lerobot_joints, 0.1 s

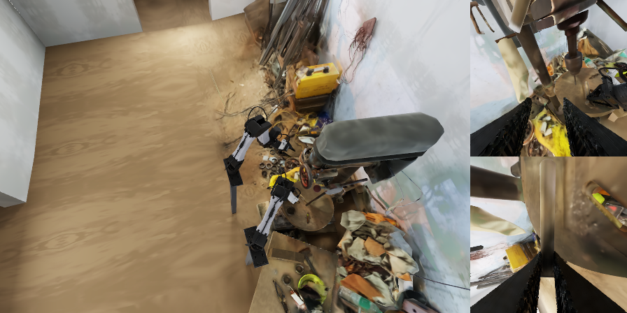R joints 47 156 69 43 23 108, 395 75 60, 75 21 -63, -59 -22 -77, 19. L joints 23 120 40 47 62 49, 410 246 269, 70 -67 -24, -71 -62 -32, 48. Camera -166 -408 1599, 13 48 -87, 96 -27 0
{"right_j1.pos": 46.7, "right_j2.pos": 155.7, "right_j3.pos": 69.0, "right_j4.pos": 43.4, "right_j5.pos": 22.8, "right_j6.pos": 108.1, "right_grip.pos": 20, "left_j1.pos": 22.8, "left_j2.pos": 119.9, "left_j3.pos": 40.1, "left_j4.pos": 47.0, "left_j5.pos": 62.4, "left_j6.pos": 49.2, "left_grip.pos": 51}

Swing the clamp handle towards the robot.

{"right_j1.pos": 48.0, "right_j2.pos": 161.5, "right_j3.pos": 80.6, "right_j4.pos": 37.2, "right_j5.pos": 29.3, "right_j6.pos": 109.9, "right_grip.pos": 0, "left_j1.pos": 24.6, "left_j2.pos": 117.5, "left_j3.pos": 42.2, "left_j4.pos": 52.6, "left_j5.pos": 68.6, "left_j6.pos": 52.3, "left_grip.pos": 50}
